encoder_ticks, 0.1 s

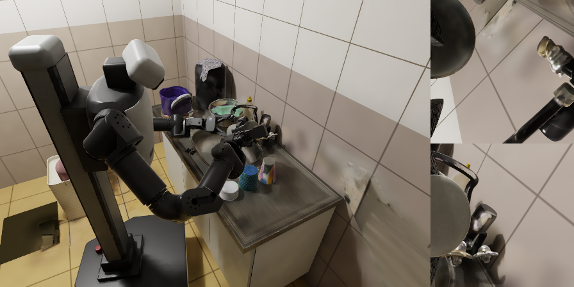R joints -49 -32 60 -103 -113 12 -24, 535 117 240, 54 78 -33, 29 -53 -80, 80. L joints 16 21 6 -104 160 27 9, 492 217 196, 90 -41 13, 22 69 69, 58. Camera 228 -883 936, 11 79 -60, 99 -13 0
1490,1681,2731,872,758,2183,1778,80,2232,2282,2112,865,3867,2355,2149,58

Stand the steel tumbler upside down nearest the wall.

1465,1668,2709,854,723,2200,1754,39,2250,2290,2133,827,3889,2338,2168,92
